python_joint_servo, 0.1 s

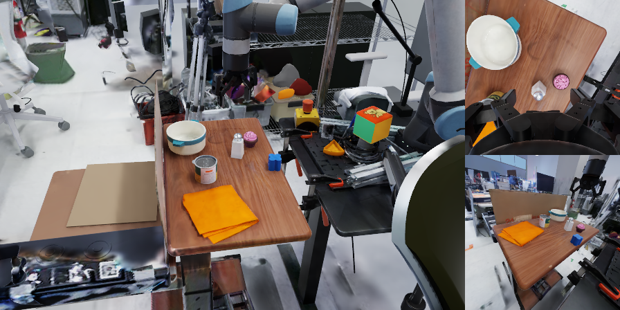R joints -199 -68 96 -118 -90 44, 618 -75 167, 1 0 -100, -89 -45 -1, 85. Camera 758 949 675, -11 -82 -56, -99 12 2
arm.servo_j([-3.482, -1.188, 1.668, -2.056, -1.566, 0.761])
arm.gripper.move(0.085)

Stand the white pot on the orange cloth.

arm.servo_j([-3.473, -1.016, 1.514, -2.068, -1.571, 0.845])
